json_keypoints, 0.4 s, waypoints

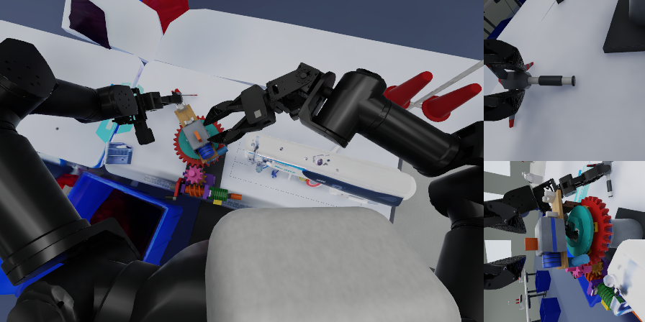R 313 182 314, -43 76 -49, -87 -49 0, 36. L 485 394 39, 54 -32 -78, -16 87 -47, 29. Camera 149 58 863, 20 5 -98, 24 -97 0
{"right": {"points": [363.9, 90.0, 372.1, 337.2, 195.1, 313.6, 288.4, 167.9, 313.7]}, "left": {"points": [420.2, 433.1, 132.1, 481.1, 415.5, 27.3, 489.1, 373.2, 50.4]}}

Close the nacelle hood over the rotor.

{"right": {"points": [349.1, 115.9, 355.0, 323.2, 221.1, 296.0, 273.4, 193.5, 296.1]}, "left": {"points": [420.0, 433.0, 131.8, 482.0, 409.2, 30.3, 487.7, 379.2, 46.8]}}
